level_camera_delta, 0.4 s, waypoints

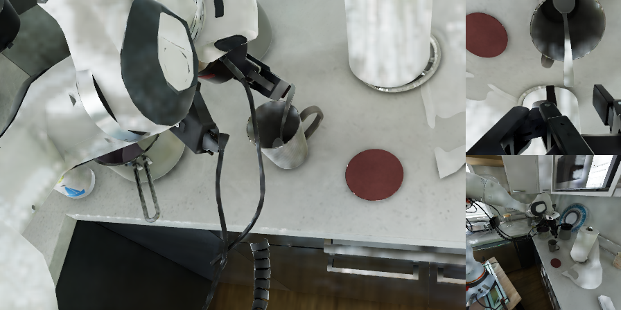R -136 514 386, 26 94 23, -67 1 75, 40. Camera 701, -32 83 45, 94 35 0

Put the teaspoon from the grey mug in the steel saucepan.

R514566520499503502500
